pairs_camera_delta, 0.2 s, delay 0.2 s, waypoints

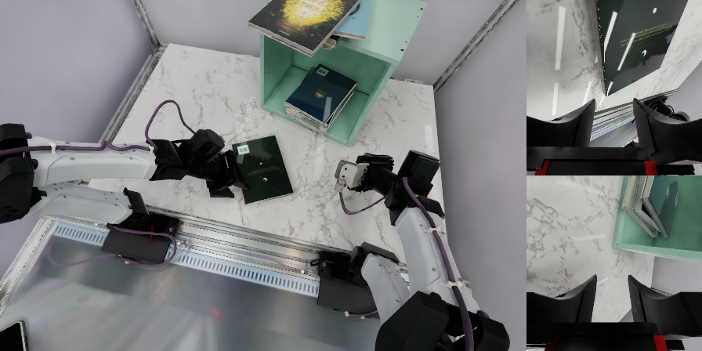R 282 -36 691, -34 -44 83, 15 -90 -42, 45. L -72 40 711, 55 21 81, 79 -42 -44, 54. Camera 717, 0 -42 -91

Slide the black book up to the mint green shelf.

R: position x=-8 y=-1 z=-1 rotation rx=+0.7 ry=-3.0 rz=-2.0 grip=-1 | L: rotation rx=-0.4 ry=+0.4 rz=+0.5 grip=+1
